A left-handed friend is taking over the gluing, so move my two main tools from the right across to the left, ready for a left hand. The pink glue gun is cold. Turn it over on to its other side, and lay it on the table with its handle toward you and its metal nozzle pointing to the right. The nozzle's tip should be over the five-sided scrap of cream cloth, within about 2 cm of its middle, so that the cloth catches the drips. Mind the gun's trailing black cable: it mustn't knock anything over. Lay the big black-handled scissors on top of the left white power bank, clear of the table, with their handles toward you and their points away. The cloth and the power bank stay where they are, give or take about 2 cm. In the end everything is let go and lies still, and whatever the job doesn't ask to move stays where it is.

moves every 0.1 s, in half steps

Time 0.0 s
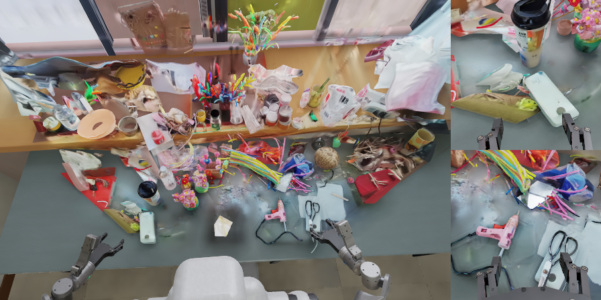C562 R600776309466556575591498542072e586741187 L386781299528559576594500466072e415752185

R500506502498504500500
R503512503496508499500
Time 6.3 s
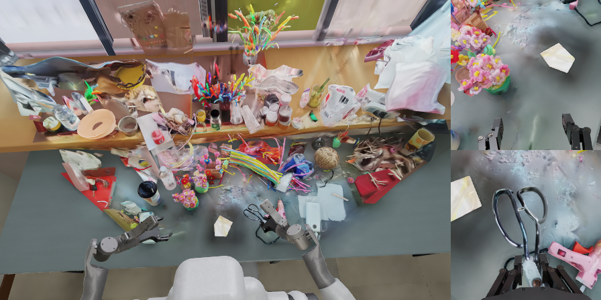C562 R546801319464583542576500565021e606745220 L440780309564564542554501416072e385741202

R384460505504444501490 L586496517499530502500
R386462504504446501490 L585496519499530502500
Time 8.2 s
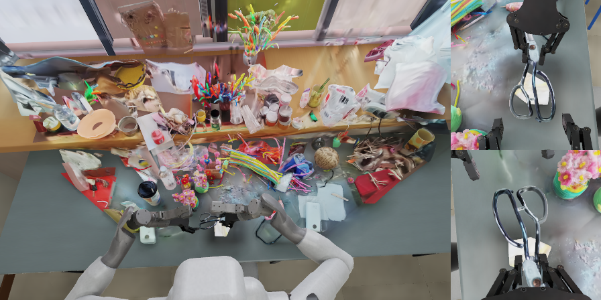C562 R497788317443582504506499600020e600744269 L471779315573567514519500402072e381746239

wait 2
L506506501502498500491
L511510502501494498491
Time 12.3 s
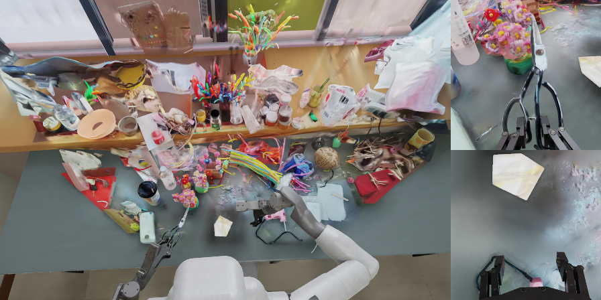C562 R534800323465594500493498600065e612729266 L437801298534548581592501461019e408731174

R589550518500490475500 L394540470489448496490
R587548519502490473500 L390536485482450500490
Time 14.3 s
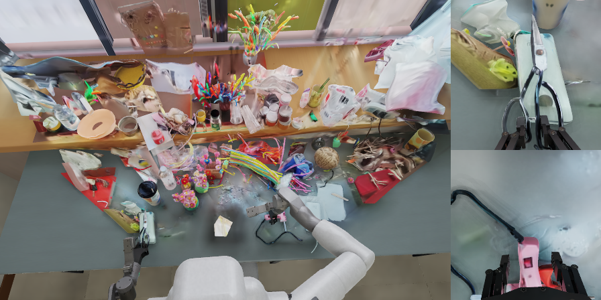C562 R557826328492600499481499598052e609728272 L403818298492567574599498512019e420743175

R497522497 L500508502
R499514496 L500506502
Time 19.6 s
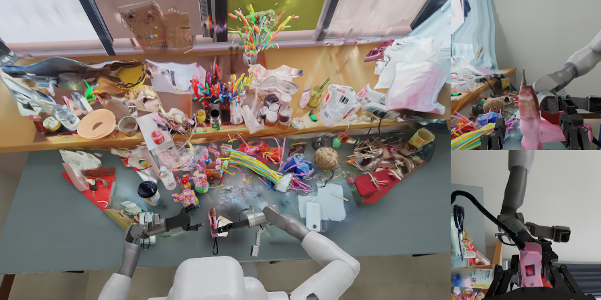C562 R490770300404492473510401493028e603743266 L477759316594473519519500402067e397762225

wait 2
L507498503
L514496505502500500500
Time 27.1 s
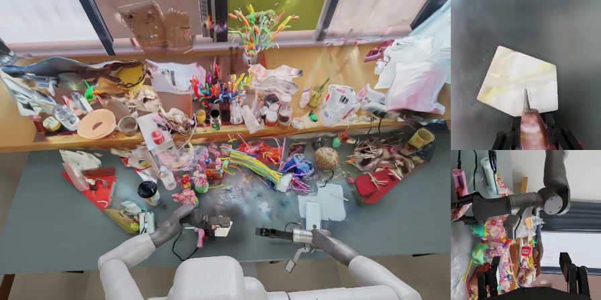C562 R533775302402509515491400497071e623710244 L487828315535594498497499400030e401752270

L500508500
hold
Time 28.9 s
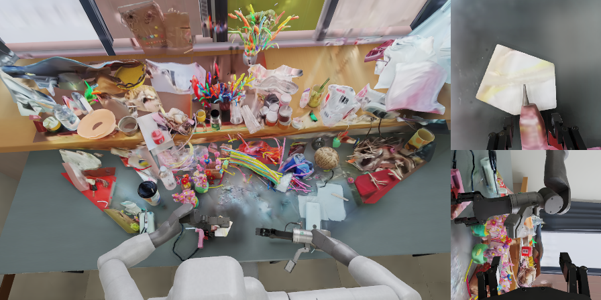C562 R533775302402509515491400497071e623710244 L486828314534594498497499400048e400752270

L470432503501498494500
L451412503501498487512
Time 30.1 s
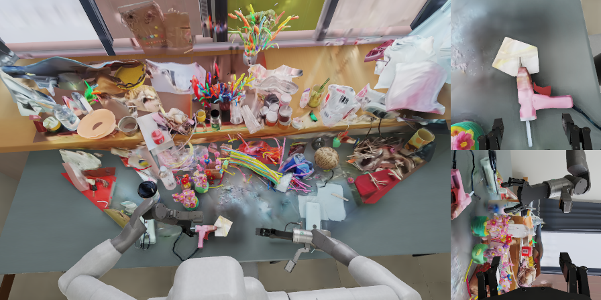C562 R533775302402509515491400497071e623710244 L469798313553585498497499400072e380737256

hold
hold
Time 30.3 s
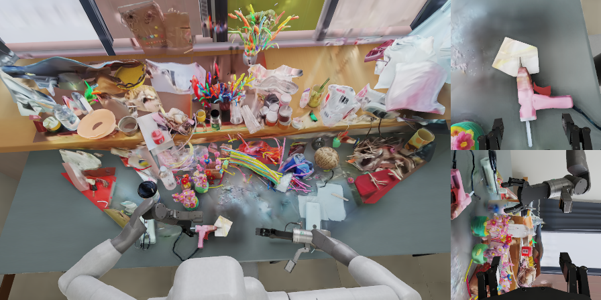C562 R533775302402509515491400497071e623710244 L469798313553585498497499400072e380737256

hold
hold
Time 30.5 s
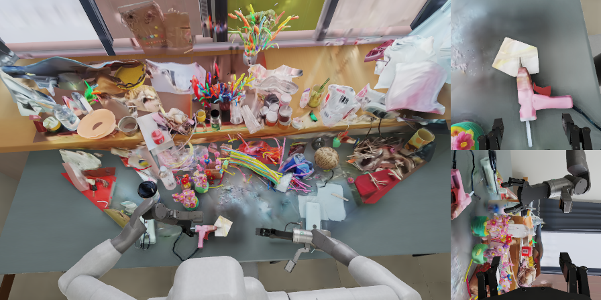C562 R533775302402509515491400497071e623710244 L469798313553584498497499400072e380737256

hold
hold
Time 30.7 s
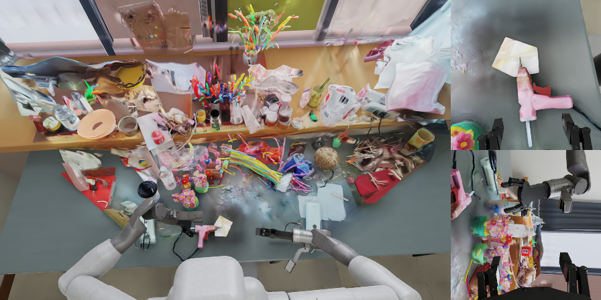C562 R533775302402509515491400497071e623710244 L469798313553584498497499400072e380737256

hold
hold
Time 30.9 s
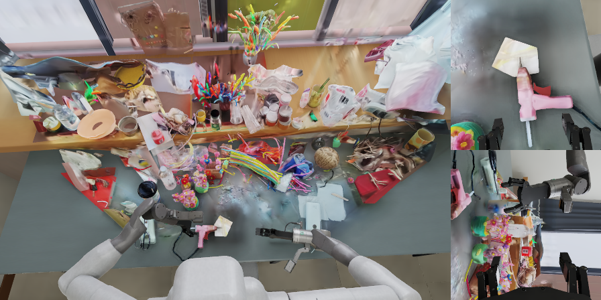C562 R533775302402509515491400497071e623710244 L469798313553584498497499400072e380737256

done
